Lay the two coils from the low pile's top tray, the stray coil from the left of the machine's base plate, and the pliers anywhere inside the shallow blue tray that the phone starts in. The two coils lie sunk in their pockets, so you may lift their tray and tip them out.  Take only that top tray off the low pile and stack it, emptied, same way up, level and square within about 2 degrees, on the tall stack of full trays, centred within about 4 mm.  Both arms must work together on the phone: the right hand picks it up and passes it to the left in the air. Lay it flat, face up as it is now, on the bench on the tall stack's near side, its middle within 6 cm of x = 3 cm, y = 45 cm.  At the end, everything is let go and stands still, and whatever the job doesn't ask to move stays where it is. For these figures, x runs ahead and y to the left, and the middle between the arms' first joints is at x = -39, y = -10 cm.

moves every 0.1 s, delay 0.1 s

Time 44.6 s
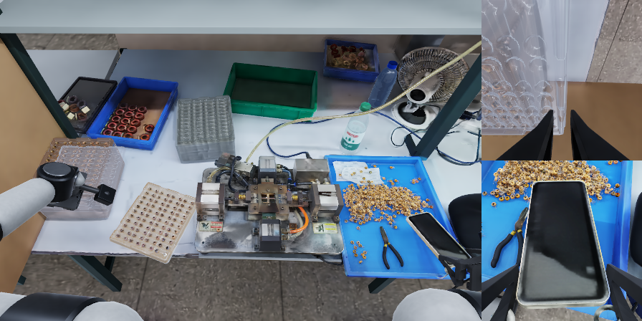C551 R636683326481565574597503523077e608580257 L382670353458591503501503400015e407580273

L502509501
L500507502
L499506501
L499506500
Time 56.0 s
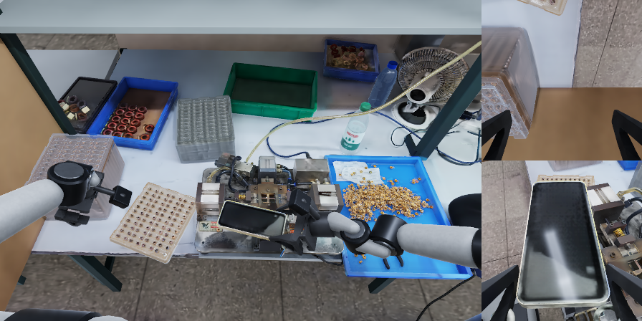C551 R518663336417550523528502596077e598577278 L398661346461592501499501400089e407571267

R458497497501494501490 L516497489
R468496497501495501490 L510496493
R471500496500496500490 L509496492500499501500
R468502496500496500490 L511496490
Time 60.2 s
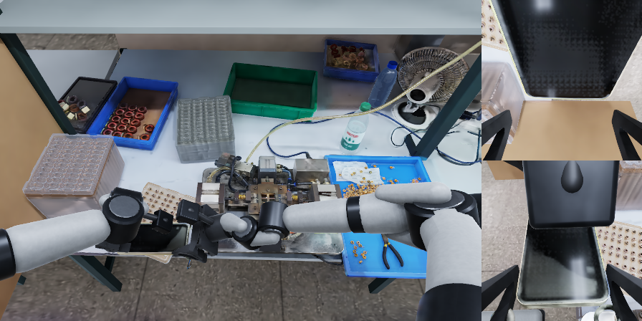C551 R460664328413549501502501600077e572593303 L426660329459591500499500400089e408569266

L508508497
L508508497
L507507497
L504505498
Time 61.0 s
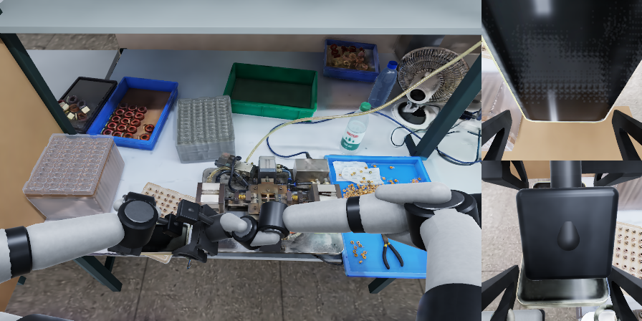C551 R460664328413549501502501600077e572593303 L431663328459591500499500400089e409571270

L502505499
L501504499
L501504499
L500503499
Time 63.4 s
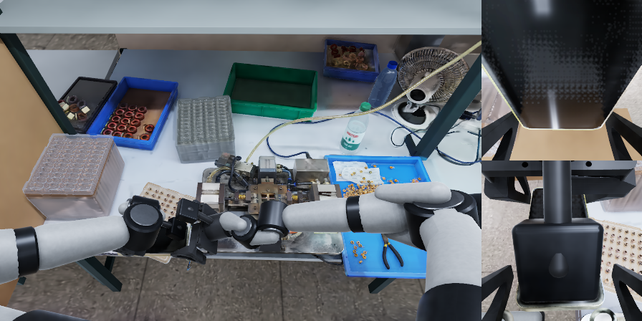C551 R460663328413549501502501600089e572592303 L432666327459591499499498400077e409573271

R523490502502497498460 L490504502
R528488501504494496460 L480508503
R522492503507493494460 L468513503
R513499503508491493467 L465515503500498501490
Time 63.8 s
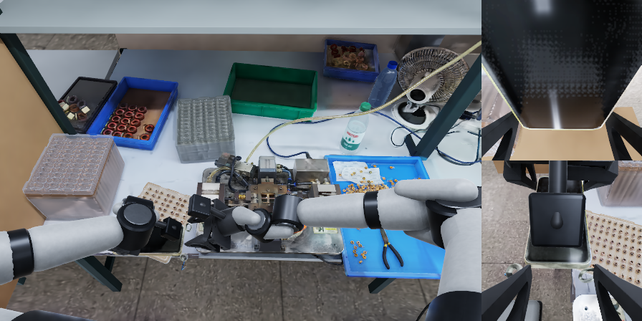C551 R468660330415552500499498600047e576586301 L427667329458591500497499400077e409573270

R507503501507490493483 L465514504
R506504502508490493495 L466514504
R508506505509491492500 L466514504
R507505504508490492500 L465515504
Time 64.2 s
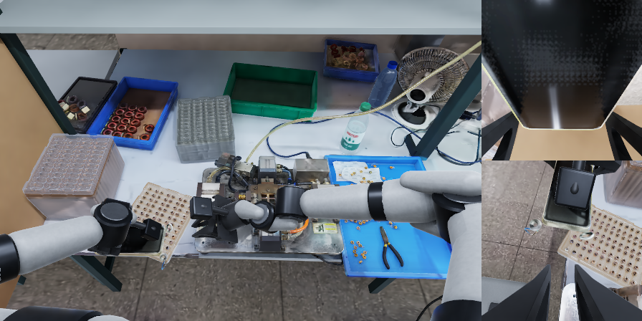C551 R471660330420560495486488598021e575581301 L414673331458591500498499400077e407574267

R506505503507490492500 L466515503500499501490
R507505504508490492500 L466514504
R508506504508490492500 L467514504
R507505504508490492500 L466514505
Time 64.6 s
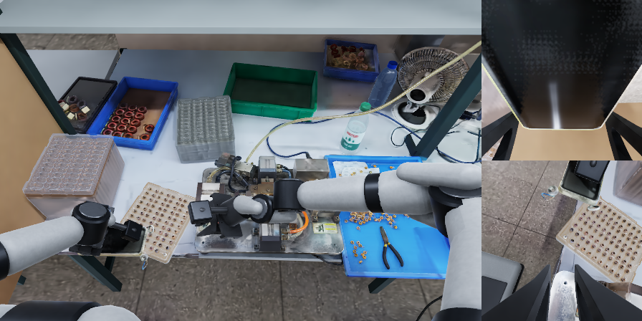C551 R473662331427568492471480594021e572577301 L400679333457590500498499400077e406576267

R507504504508490492500 L465515504501499501490
R506504503508490493500 L466515504
R507504504508490493500 L469516504
R508505504508490492500 L469516506
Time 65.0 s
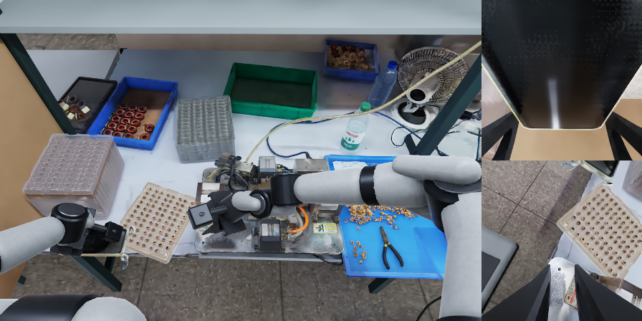C551 R475663333435576491457474587021e569574302 L385684334455590500499500400077e405580268

R507504504508490492500 L471517507
R507504504508490492500 L473520508
R507505504509489492500 L474522509
R507504504508490493500 L481519509
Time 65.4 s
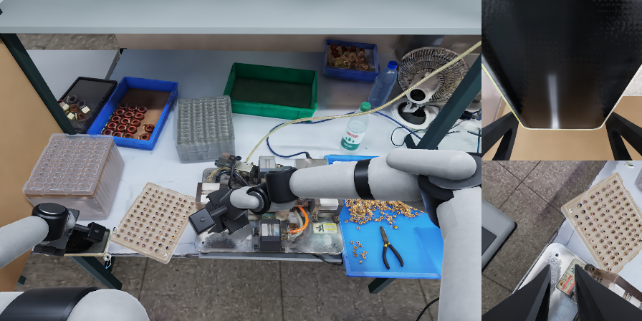C551 R478665335445583492444470577021e566571302 L372690337456590500500500400077e405585271

R507504504508489492500 L483522509500500500490
R509505505509488490500 L482525513
R507504504507491493500 L488519510
R506503504507491493500 L491522510
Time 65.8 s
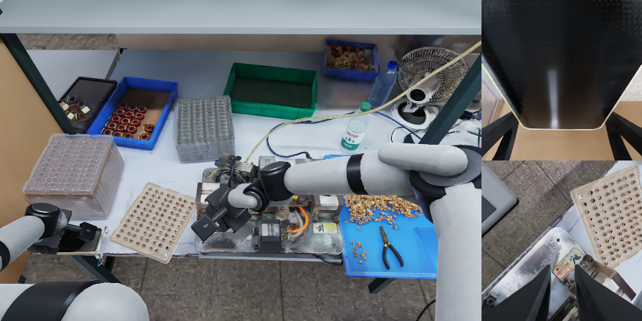C551 R480666336455589495431468565021e562568302 L363698340455590499501500400077e407594276

R509506505509489491500 L487527514
R507504505507491493500 L490522511
R506503505508490492500 L498521506
R510505506510487489500 L499520508
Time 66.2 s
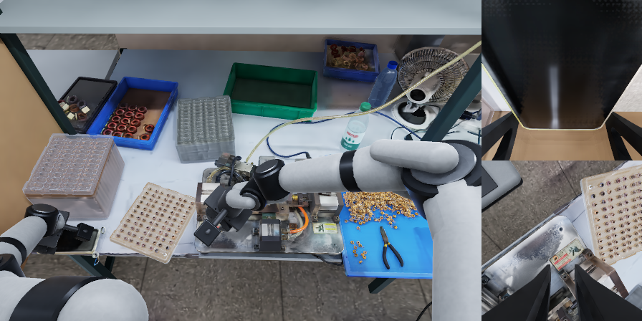C551 R483668338463593499421469552021e559566302 L357705344455590499501500400077e411604282

R510505507511486488500 L500516505
R510504507512486489500 L504513502
R511505507512486489500 L504508502
R509505507511486489500 L502506501
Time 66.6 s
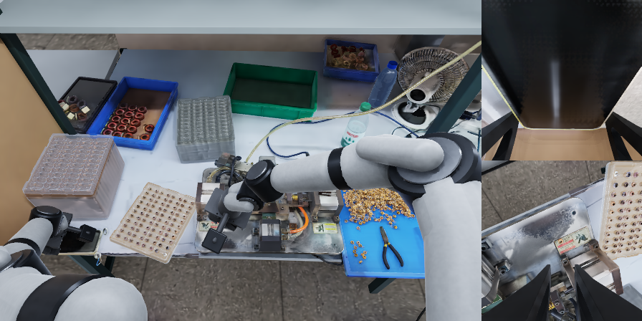C551 R487670340477597508408476532021e554563301 L356710345456590500501500400077e415609285

R507504508511486489500 L502504501
R509504509512486489500 L502503501
R509506509512485489500 L502502501500501500514
R506508508512485490500 L502502501500501500510
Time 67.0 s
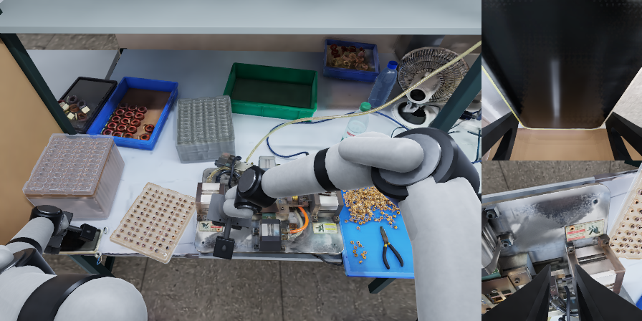C551 R490673343489597520401487510021e548561301 L356710346456590500500500400077e415610286

R500513508510484492500 L502502501500500500509
R497518509509483493500e489514507 L502502501
R490526508506483495500e492524511 L503495500
R486535502502484497500 L502487497
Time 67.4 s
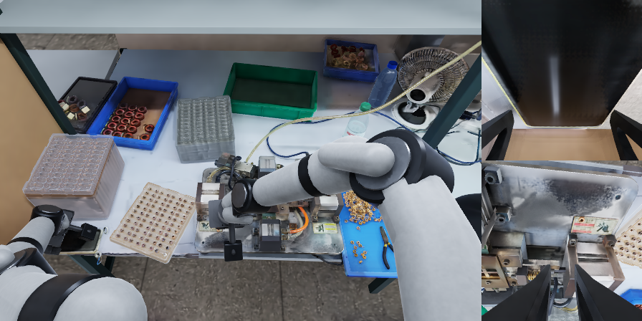C551 R490678347493594532401497487021e542563302 L357710347456590501500500400085e415609286

R491525499500490498500 L500488497
R489524499499491500500 L494474499
R485528503500488500500 L499466497
R489524501500491499500e499527507 L499471499
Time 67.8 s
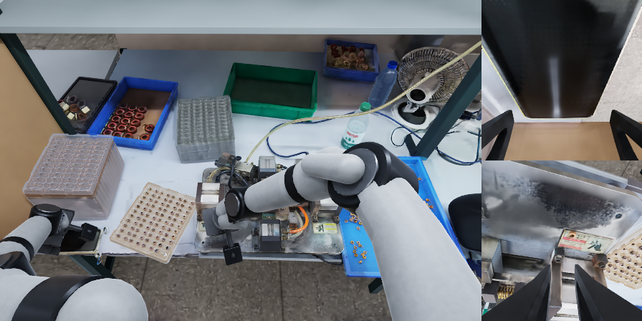C551 R485688349490594533404500472021e539572305 L359706345457590500499500400085e412604283

R494512494499496499500e507515505 L498469500
R500502498 L503467497
R503501499 L506463497
L504458502
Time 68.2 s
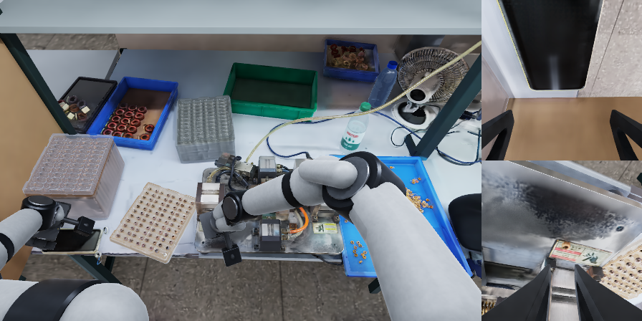C551 R483692349489594532406500467021e539578307 L362694345457590500499499400085e408594278

L504459501
Re507504502 L508462500
Re508505502 L505476500
R502502499 L507478506501499498500
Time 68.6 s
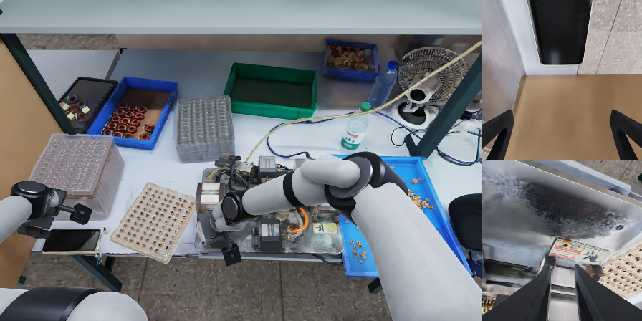C551 R483692349489594533406500466021e540578307 L365680347456590501498500400085e406584274

R503502499 L512475510500499496500
L516473512500500496500
L511479511
L509484510500500497500
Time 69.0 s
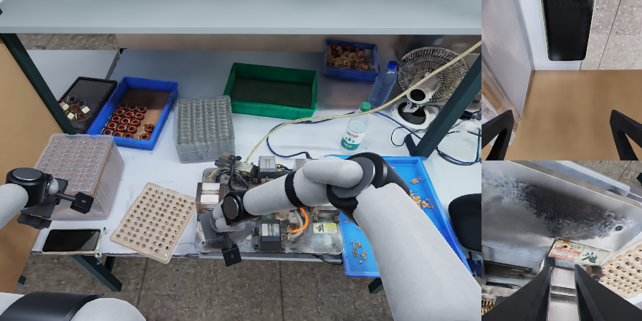C551 R483692349489594533406500467021e541579307 L369672350459591501499500400085e406580273

L509487508499500496500
L509488508500500496500
Re506503501 L509489509
Re506503501 L508492507
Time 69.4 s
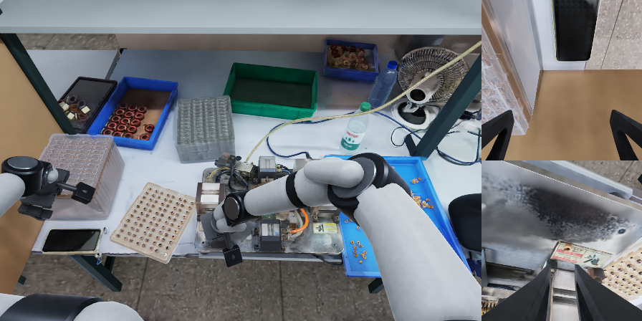C551 R484692349489594533406501466021e541579307 L372667353462593501498500400085e407578273

L508494506499499498500
L507494506
L505494505500500498500
L504495504
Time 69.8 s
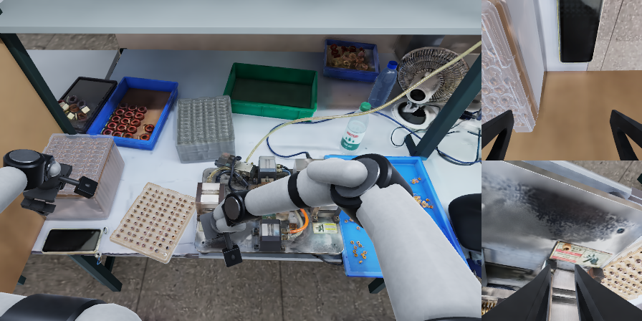C551 R484692349489594532406500467021e542580307 L374665355464593500498500400085e407578274

L504495503
L504495504500499498500
L505495504
L503497502
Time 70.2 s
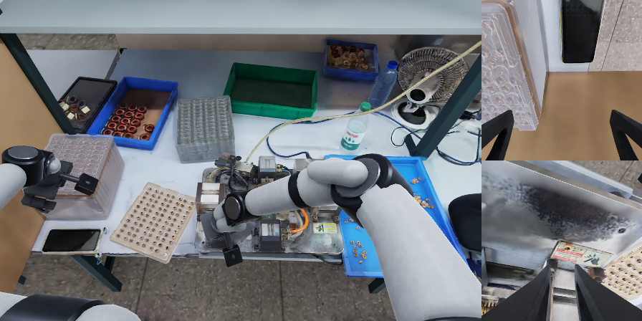C551 R484692349489594533406501467021e542580307 L375663356465594500498500400085e407578274

L503499501
L502499500
L502499500
L502499500
L502499500
hold
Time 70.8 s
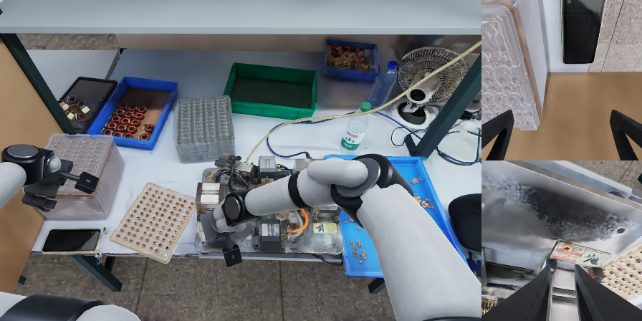C551 R484692349489594532406501467021e542580307 L375663356465594500498500400085e407578274

hold
hold
hold
L499501503500500501460
L497503505500500501460
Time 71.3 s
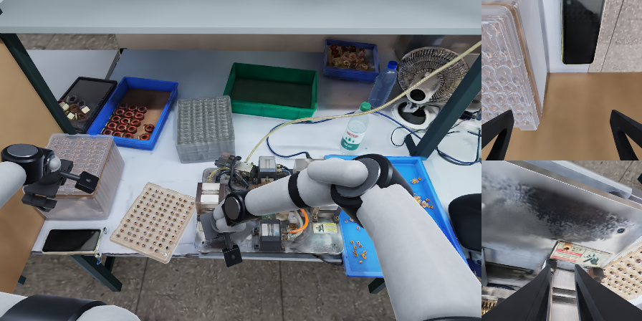C551 R484692349489594532406501467021e542580307 L376663356466594500499499400078e408578275

L495505509500501502460
L491506510500501504464
L492509510500501504480
L493512510499501503494
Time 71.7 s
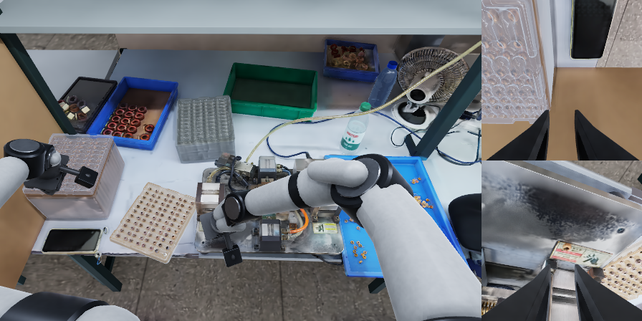C551 R484692349489594532406501467021e542580307 L373662361463593502499501400018e409580278

L493511510499500503500
L494510510500500503500
L497509505
L497509503
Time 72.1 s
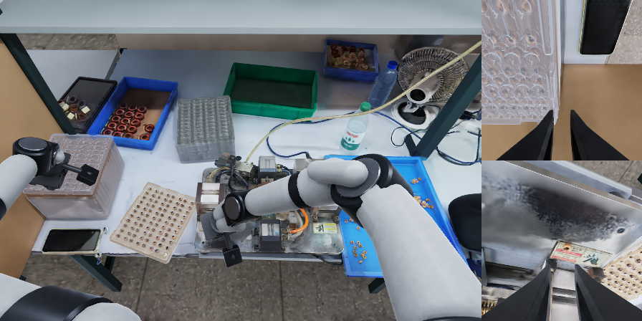C551 R484692349489594532406501467021e542580307 L371665365460591501499501400014e411584282

L495508504
L495508504
L498508502
L499507501
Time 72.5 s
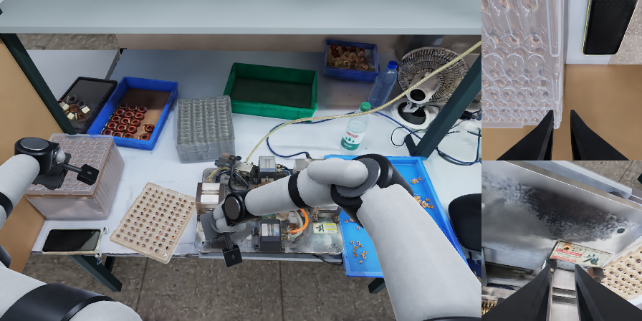C551 R484692349489594532406501467021e542580307 L370667366459591501499501400014e412586284

L497506502
L496506502
L497508502
L498508501
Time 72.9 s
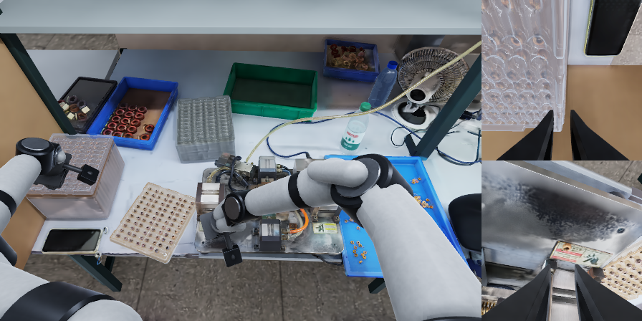C551 R484692349489594532406501467021e542580307 L369668367459591501499501400014e413587286

L499506501
L499504500
L498503500
L498503499
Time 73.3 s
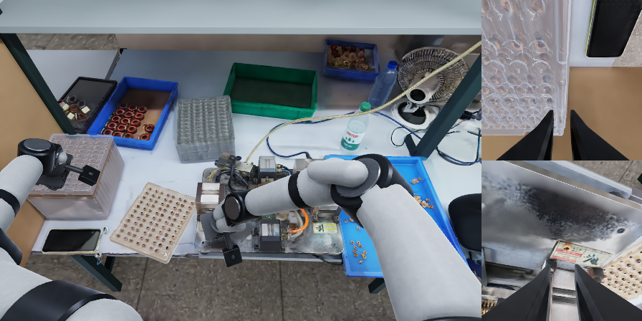C551 R484692349489594532406501467021e543580307 L369670368460591501499501400014e413588286

L499503499
L499502499
hold
hold
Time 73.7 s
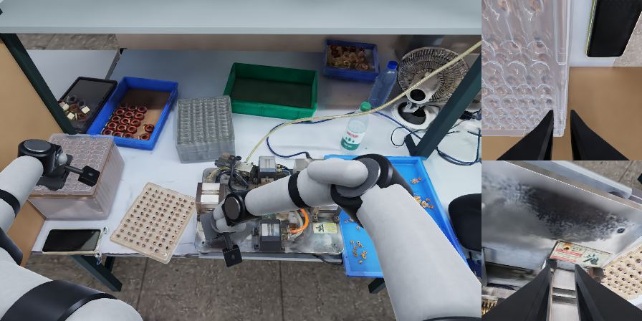C551 R484692349489594532406501467021e543580307 L368670368459591501499501400014e413589286

hold
L500502500
L500504500
L500507500
L501508500
L501506500
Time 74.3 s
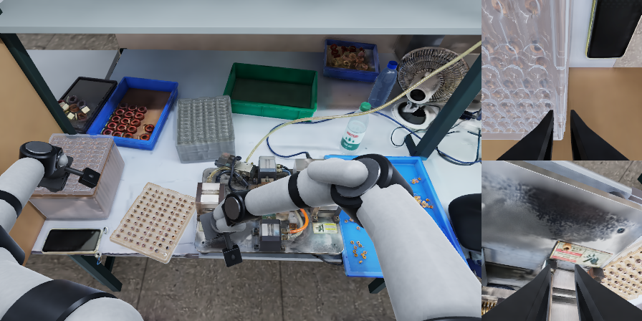C551 R484692349489594532406501467021e543580307 L368672367459591501498501400014e413590287

L500504501
L500504502
L501503501
L502503500
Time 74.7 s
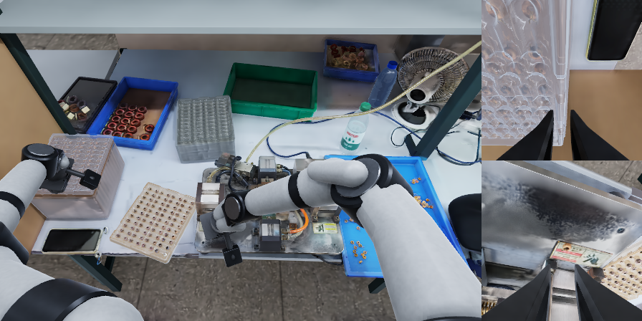C551 R484692349489594532406501467021e543580307 L368674367459591501499501400014e414591287

L501502501
hold
hold
L501500501500500500486
L501501500500500500486
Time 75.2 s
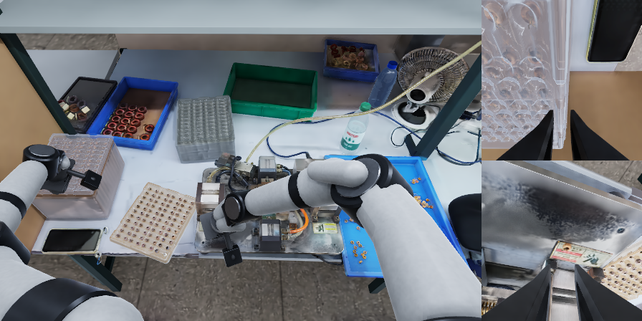C551 R484692349489594532406501467021e543580307 L368674367459591501498501400009e414591288

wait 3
L500500500
L500499500
L499499500
L498499500
L497499500
L497499500
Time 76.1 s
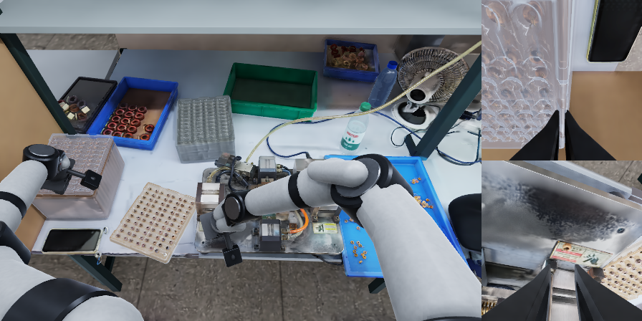C551 R484692349489594532406501467021e543580307 L368674368459591501498501400004e414591288

L498499500
L498499500
hold
hold
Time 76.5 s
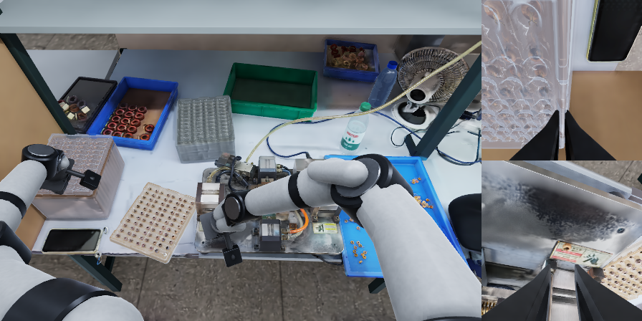C551 R484692349489594532406501467021e543580307 L368674368459591501498501400004e414591288

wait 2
L499499500500500500514
L500499500500500500508
L500499500500500500506
hold
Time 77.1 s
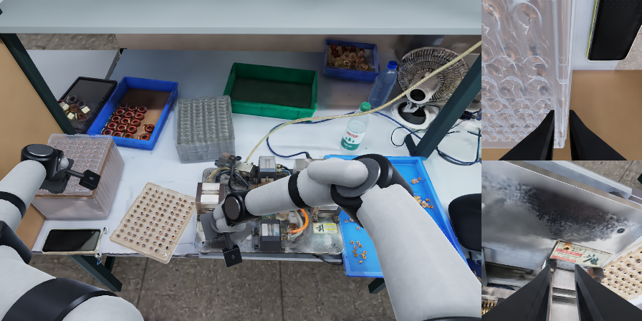C551 R484692349489594532406501467021e543580307 L367674367459591501498501400013e414591288

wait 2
L500496500
L500493500
L503487498500500500540
L504482494500500499540
L509478486501499497540
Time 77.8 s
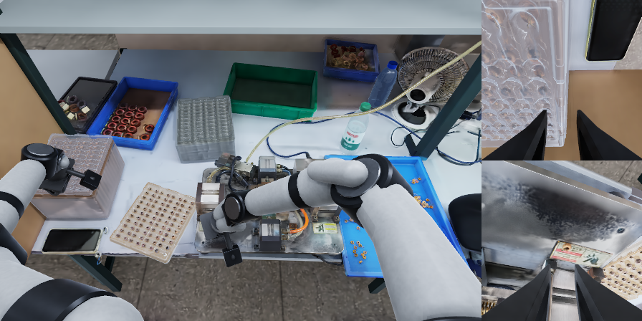C551 R484692349489594532406501467021e543580307 L369673367460591501497500400035e413589286

L511477479501499496540
L512478475500499496529
L511477475500498496514
L506485485
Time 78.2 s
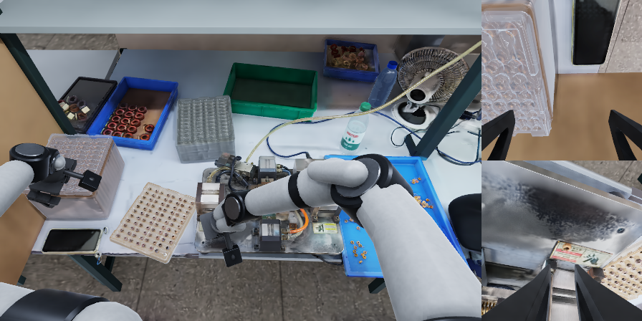C551 R484692349489594532406501467021e543580307 L375665359465594502497500400084e409581278

L499492495
L498499498
hold
hold
